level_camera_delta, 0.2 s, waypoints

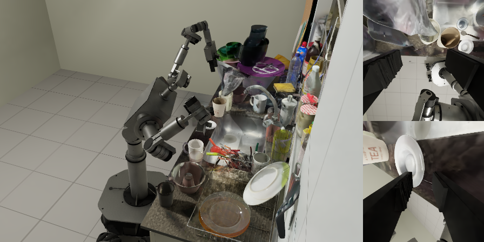R 145 1205 1688, 16 76 62, -19 64 -74, 32. L 221 943 2023, 24 97 -8, -28 -1 -96, 72. Base. Head -2 42. Camera 1236, 0 56 83, 100 0 0

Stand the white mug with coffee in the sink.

R498492498500501500506 L500500501500499500500 B500500500 E501499
